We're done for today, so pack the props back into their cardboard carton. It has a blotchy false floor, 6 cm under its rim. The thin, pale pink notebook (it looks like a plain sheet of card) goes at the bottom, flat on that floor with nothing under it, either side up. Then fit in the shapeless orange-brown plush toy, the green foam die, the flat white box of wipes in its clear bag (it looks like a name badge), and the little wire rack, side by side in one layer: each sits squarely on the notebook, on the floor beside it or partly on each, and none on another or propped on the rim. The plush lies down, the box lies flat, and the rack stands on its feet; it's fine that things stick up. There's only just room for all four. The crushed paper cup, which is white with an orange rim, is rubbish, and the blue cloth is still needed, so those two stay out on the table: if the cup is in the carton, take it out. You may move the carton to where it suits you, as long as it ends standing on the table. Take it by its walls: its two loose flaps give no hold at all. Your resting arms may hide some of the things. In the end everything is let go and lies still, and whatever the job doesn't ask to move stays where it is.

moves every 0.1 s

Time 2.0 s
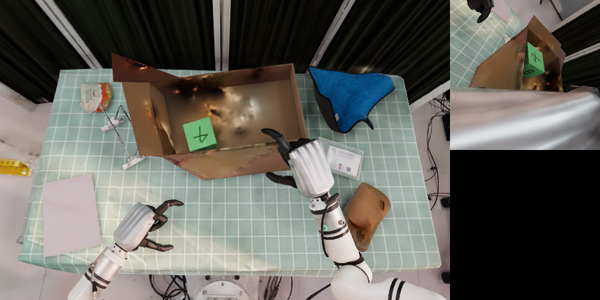C573 R527648292418547532483426565106e604620214 L472686255595525484524465590104e393622204

R497502503496503494500 L489502503499498503500
R494505506493505489500 L478504506498495507500
R488505508488505484488 L460508511496492513500
R487507510485507479488 L448510513494490517500
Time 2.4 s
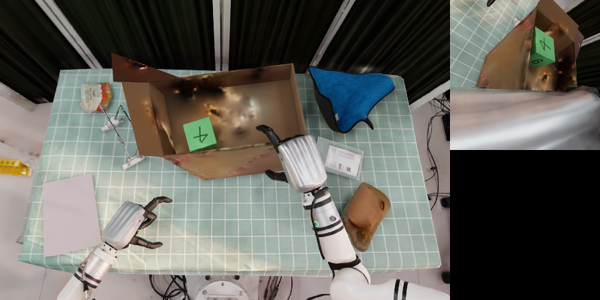C573 R525651295433567532474439575099e603612218 L461689258592537490522471593104e390616204

R485505508484506479479 L439511516492490521500
R486506506484505480485 L437511515490490522500
R488505506484504480479 L436511516490490522500
R489504505484504480487 L438511516490490521500
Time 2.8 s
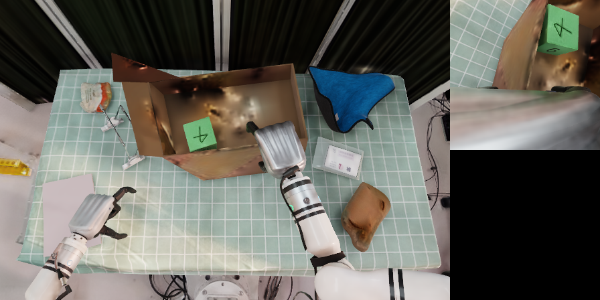C573 R521654298461590518465467588067e590594229 L436694264577563496514490598104e388600205

R490502505484503479480 L438511515490490521500
R490501504484502479487 L438510514490490521500
R490498503484502481494 L437508513490490521500
R492499502483501482500 L438505513490491521500
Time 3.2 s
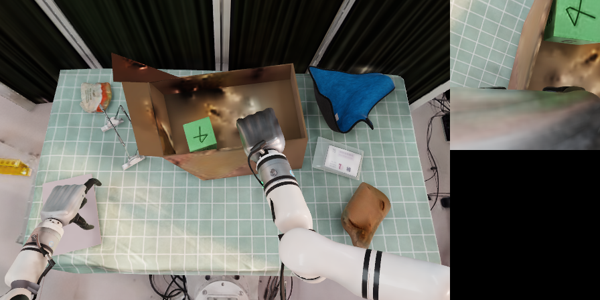C573 R519655300492600497462500592048e572576232 L411699270555583494502506600104e392590212

R493502501485500486500 L437501514491491521500
R493506500488501490500 L438499513491490521500
R496506499493501495500 L441501512491491520500
R496503498 L447504511491491518500
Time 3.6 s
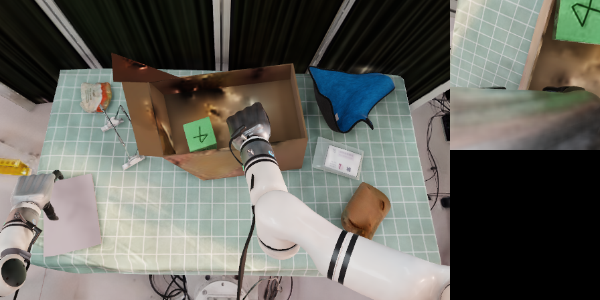C573 R517656301505599484463517591048e561572232 L385699275528595488485517597104e401586221

L465513507493494512500
L482519504495496507500
L495515499497499503500
L500506500
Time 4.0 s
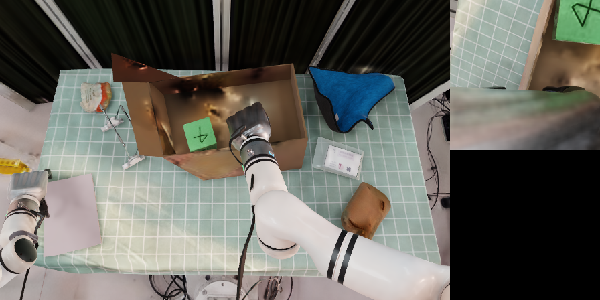C573 R517656301505599484463517591048e561572232 L378704276520597483479521595104e406590228

hold
hold
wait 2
L500502500
L500504500
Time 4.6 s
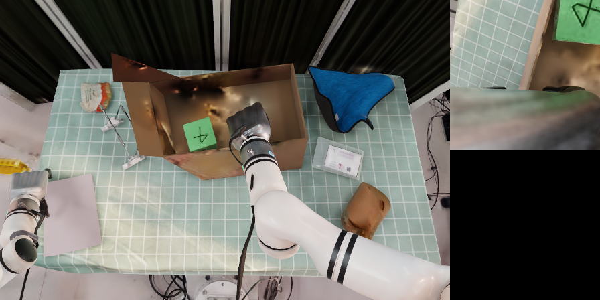C573 R517656301505599484463517591048e561572232 L377704276520597483479521596104e406590228

L500506500
L500506500
L501506500
L500500500
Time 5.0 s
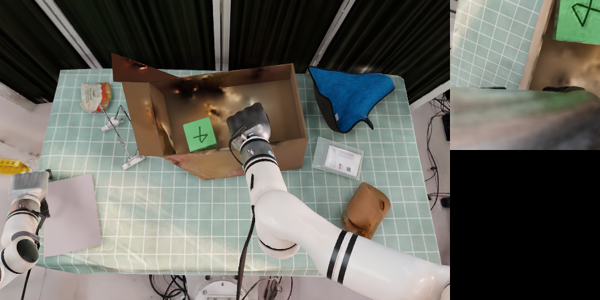C573 R517656301505599484463517591048e561572232 L377706276520597484479520596104e406591228

L500500500
hold
hold
hold
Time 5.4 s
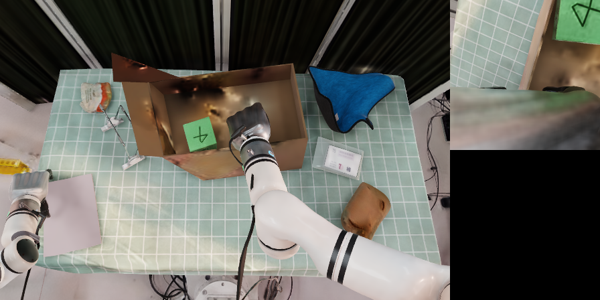C573 R517656301505599484463517591048e561572232 L377706276520597483479521596104e406591227

hold
R500508500 L498491496
R500517500 L495483492
R501522500 L487486481
R502522500 L481494471
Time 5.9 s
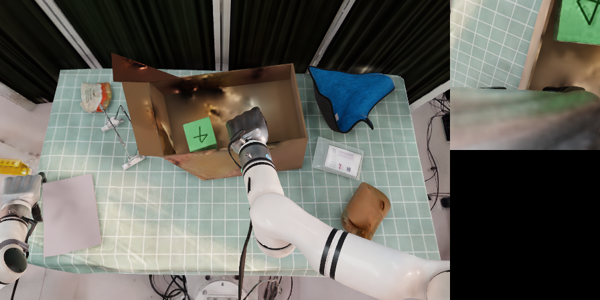C573 R517663301505599484463517591048e560575233 L374701271520597484479520596104e403587224

R501513501500500500460 L482503467
R501504501500500500460 L486506474
R500499501500500500484 L493509488
L497512496
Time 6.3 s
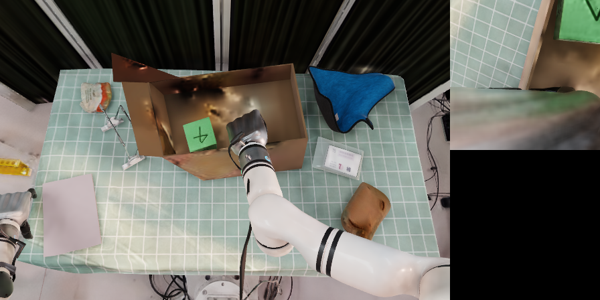C573 R517665301505598483463517591003e560577234 L369704262520597483479521595104e398589220

L505508504
L509503506
R500498496 L515500512
R500496491 L520500515
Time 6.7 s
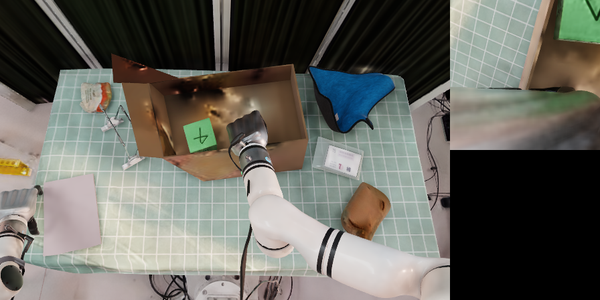C573 R517665299505598483464518591003e560577234 L373705265520597484479520596104e401590222

R500497479 L524501515
R499497470 L524501514
R498497465 L524501512
R498497465 L525500511
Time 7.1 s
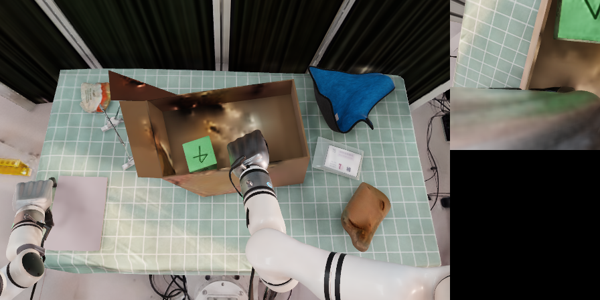C573 R517665288504598482464518592003e561574233 L381705270520597484479520596104e406590227

R499497466 L526501509
R499497466 L526501508
R499497466 L527501507
R499496466 L529501506
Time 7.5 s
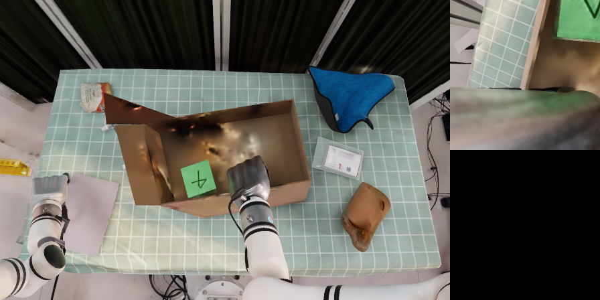C573 R517665272504598482464518592003e560571232 L392705274519597484478520596104e413590232

R499498473 L530501504
R499500479 L529502502
R499500489501499500540 L528502500
R499499497501499500540 L528502499
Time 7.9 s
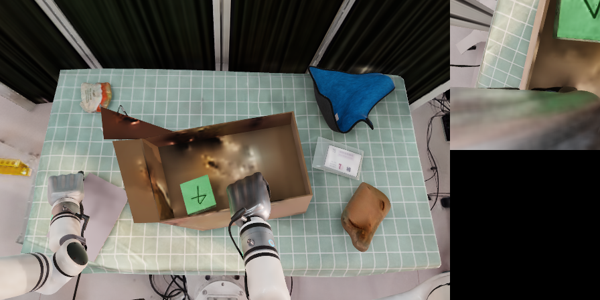C573 R517665265505598483464518591011e557571231 L401705275519597484478520596104e419591235

R499499500501499500524 L517501499
R499500500500500500505 L507501499
hold
hold
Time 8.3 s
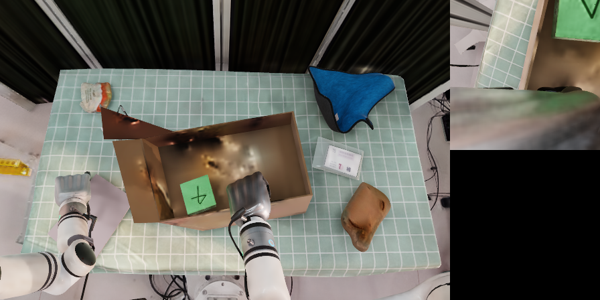C573 R517665265505599484464517592032e557571231 L405705274520597484479520596104e421591236

hold
hold
hold
hold
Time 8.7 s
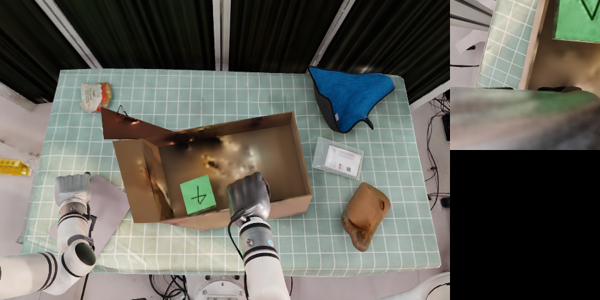C573 R517665265505599483463517591032e557571231 L405705274520597484479521596104e421591236

hold
R500500500500500500464 L510500498500503500500
R500500500500500500464 L520500497500506500500
R500500500500500500490 L527501494500508500500
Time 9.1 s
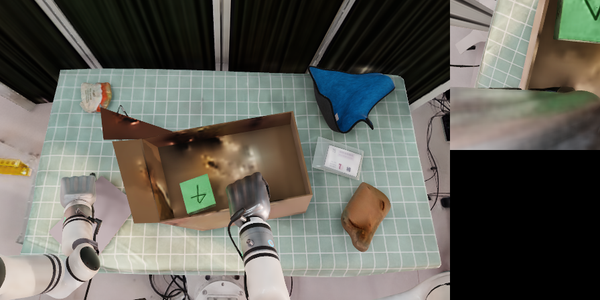C573 R517665265505598483463517591003e557571231 L410705273518597483484521597104e423591237

L528501493500509500500
L528501490500509500500
L527500489500509499500
R503498496499500499500 L526500487500509499500
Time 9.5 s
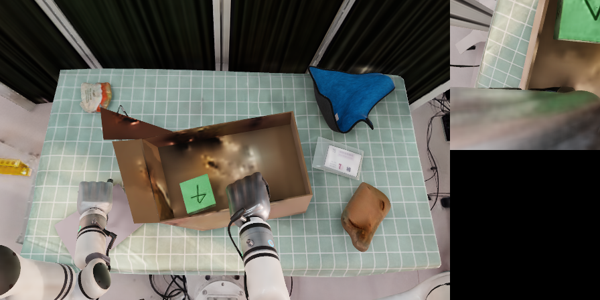C573 R517665265505598483463517591003e557571231 L419705269516597480495521598104e425593238

R505497491498500499500 L525500486500509500500
R510498484495500498500 L523500484500509500500
R513499479492500497500 L522500482500509500500
R514501479493500497500 L519501479500508500500
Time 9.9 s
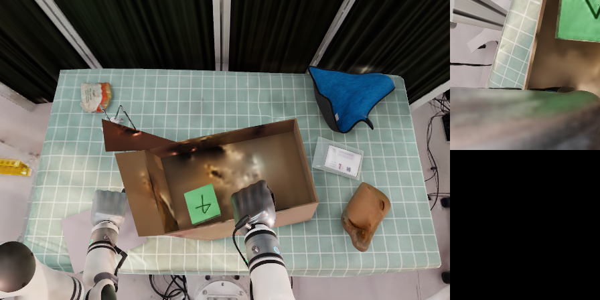C573 R520664259508597476464525590003e559568230 L429705262513597479508521598104e428597239

R512503481495500498500 L519501478500508499500
R507502489497500499540 L516501477500508499500
R503500496499501499540 L512501477500507500500
R501500500500500500524 L509496488500504500500
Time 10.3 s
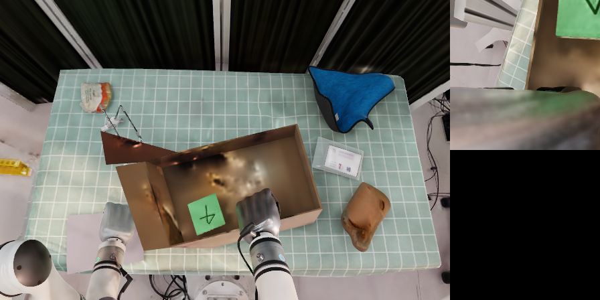C573 R522665255510596473464529589031e560566229 L435705254511597477518520596104e430602240

R501500501500500500505 L506490499
R501488500 L503485506
R501475500 L502483505
R494469505500492501500 L499487506500495494500
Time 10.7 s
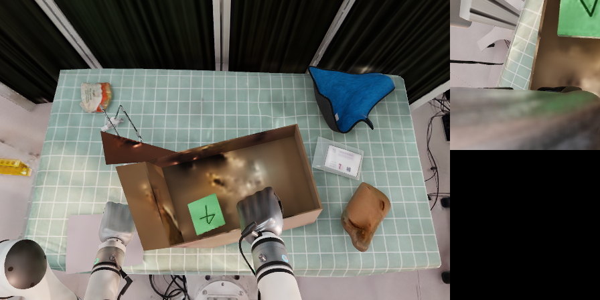C573 R522659255512595473462530587032e564563226 L437700254513597477519520596104e429597239

R489470508500484501500 L496489509501490487500
R482478512502476502515 L489496514503481479500
R477485514503469502515 L485502517503476473500
R476492510504466503523 L482505514503474471492
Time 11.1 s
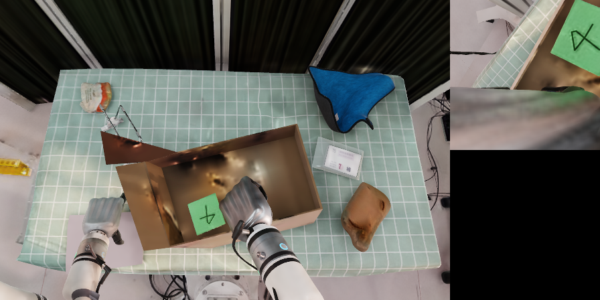C573 R515650260521596482431527567046e576560221 L434699260549587489497515599103e414592233

R477496507505467504517 L483504509503474471492
R479500502507466504523 L485503497502474470488
R480501499508467505517 L486501490501475470492
R483500497510467505522 L488498479500475471489
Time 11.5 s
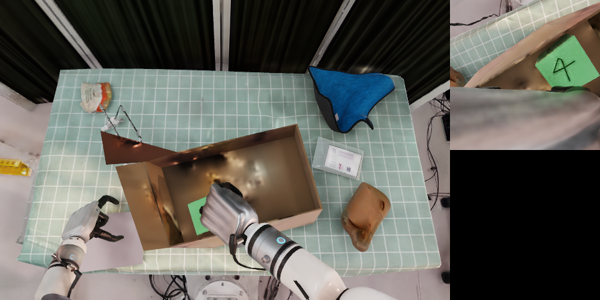C573 R506650261519598504406517529071e588565219 L430699259581556516468521592087e397594218

R483500495511467506516 L491495472499475471493
R482498494511468507517 L494492462498474470490
R482496493512469508512 L494490456497474471494
R482496493513469509507 L495489453496474471490
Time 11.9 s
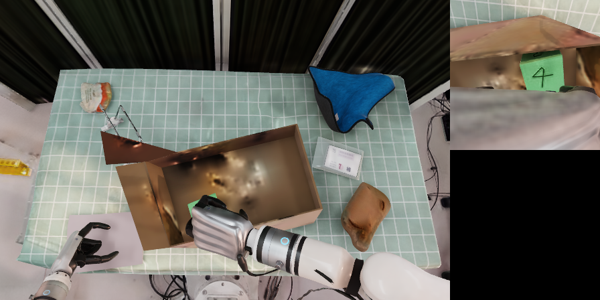C573 R499648259503596528401507486089e597576219 L428696244586519548449542575071e386596198

R481497493513469510500 L496488452495474472493
R486505495510477509500 L497490452495474472489
R491514496507484507500 L497492452494474472493
R496511497503492504500 L496497456493474473490
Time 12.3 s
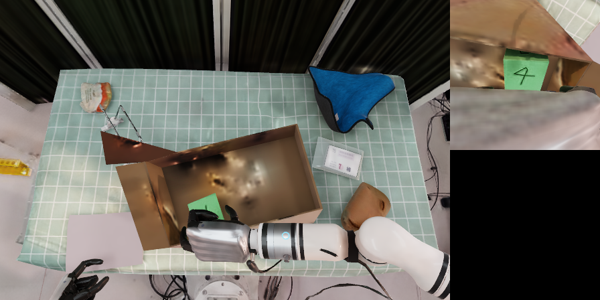C573 R494650258483591539409501459089e600589222 L427691228567494574448567553056e382595180

R499504498 L495500461492474474493
L495506471492474474494
L495511478492474475500
L494518489492474475500
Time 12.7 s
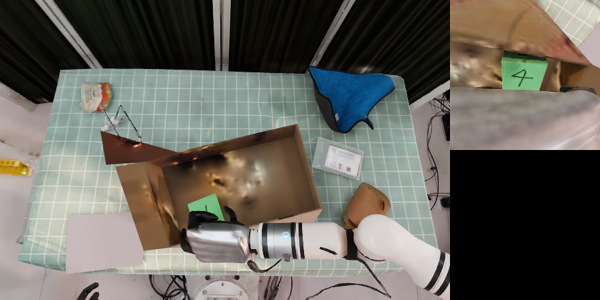C573 R493651257481590538410500457089e600591222 L423694216521485597466591522045e382597169

L493523496491474474500
L493530507491476476500
L493534515492478477500
L496531517494485484500
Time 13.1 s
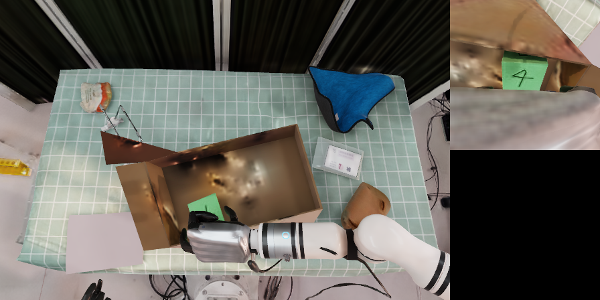C573 R493651257481590538410500457089e600591222 L420706219482497598495600502045e382605171

L500527515496492491500
L500515508498496496500
L501505502
hold
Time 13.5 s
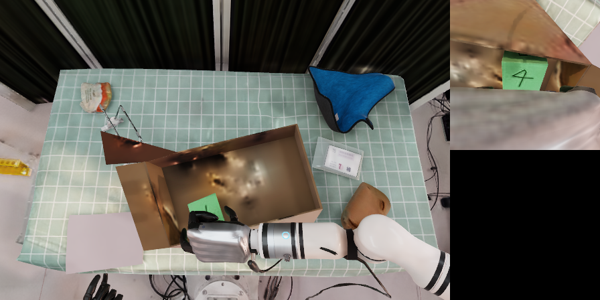C573 R493651257481590538410500457089e600591222 L420711222477500597500600500045e383609174

hold
R500502505500505500500 L500500507500497500500
R501504511500509500500 L501500514500494500500
R501514509499508500500 L501499520500496499500
R500523506499505500500 L499499520
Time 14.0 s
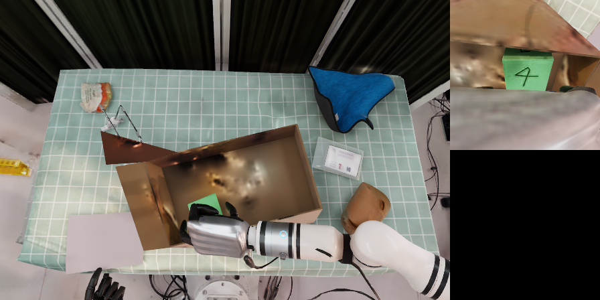C573 R493654260485590540406500465089e601594222 L420711228473501596501600500045e383610176

R500524501 L498499512500500500460
R501521501 L499500504500500500460
R501516500 L500500500500500500490
R501513499 L499500500
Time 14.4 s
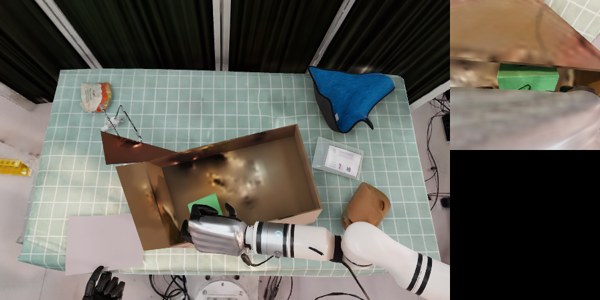C573 R493661261485591540406499466089e601601222 L420710230473500596501600500005e383610178

R501508499500500500460
R501504500500501500460
R501501500500501499460
R500501500500500499460
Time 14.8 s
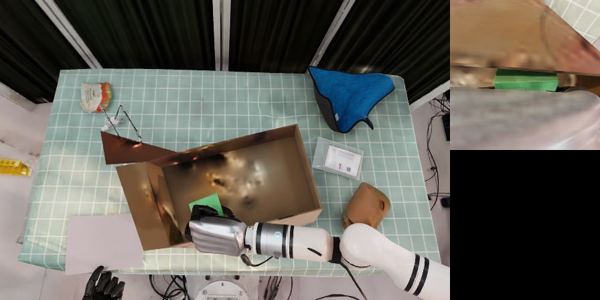C573 R493663261485590540406500466060e601602222 L420710230473500596501600500005e383610178

R500501500500500500460
R500501500500500500460
L500493500
L500487500
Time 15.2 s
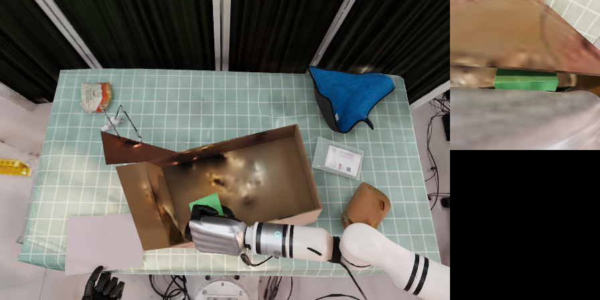C573 R493663261485590540406500466060e601602222 L420709230473500596501600500005e383609177

L500482500
L499481500
R500492500 L499482500
R500484500 L499483500
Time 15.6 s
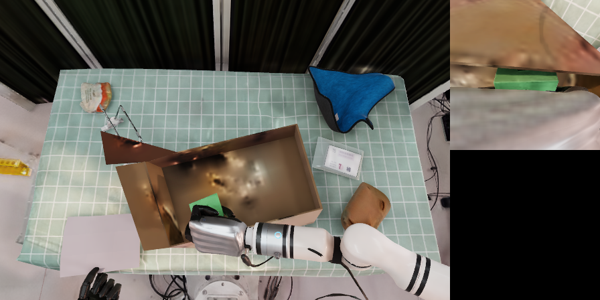C573 R494661260486591540406500466060e601601222 L420702230473501596501600500005e382603177

R500487501 L499489500
R500494501 L499496500
hold
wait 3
R492499510 L496491508500499500500
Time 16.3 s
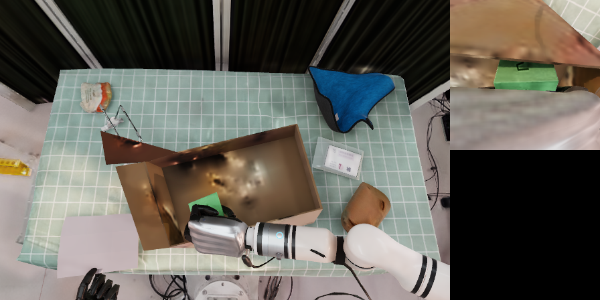C573 R493659261486591540406500466060e600599223 L419700230472501596501600499005e382599178

R485499518 L491483515501498500500
R479500524500501500490 L487476521502498499500
R477501525 L486475522502498499500
R477501526 L487473523502499500500
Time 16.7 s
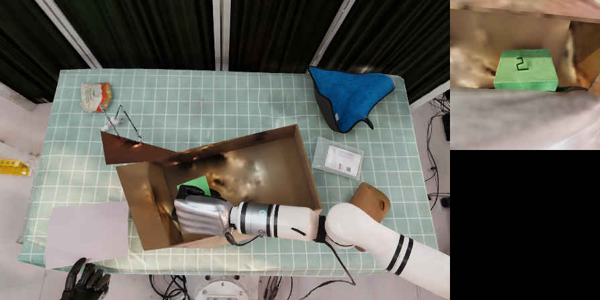C573 R486659271486591540405500468060e592600229 L415691238468499595503600501005e382590180

R477500526500500500490 L487473522502498499500
R479502521 L488473522502498499500
R482503517 L488473522502498500500
R488506511 L489472522502497499500
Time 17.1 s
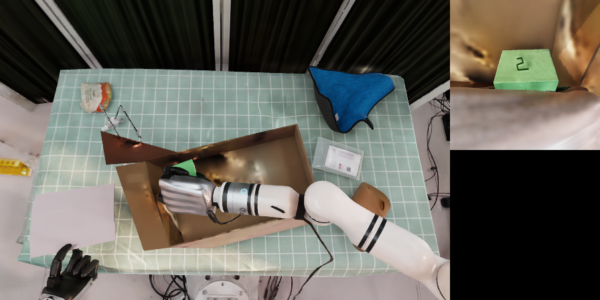C573 R478659280486591540405499469060e583602233 L409680246464498593505600504005e385579182

R492508508 L490472522502497499500
R494510505 L491472523501498500500
R494510504 L492472523501497499500
R496506502500500500528 L493471524501498499500
